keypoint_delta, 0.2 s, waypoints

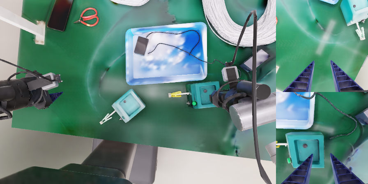R 261 775 -25, -2 98 18, 99 0 14, 43. L -338 701 -2, 35 93 14, 35 1 -94, 41. Camera 868, -7 100 -3, 100 7 0

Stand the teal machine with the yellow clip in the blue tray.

R499505500505501500496501499 L500500500502500496499500504
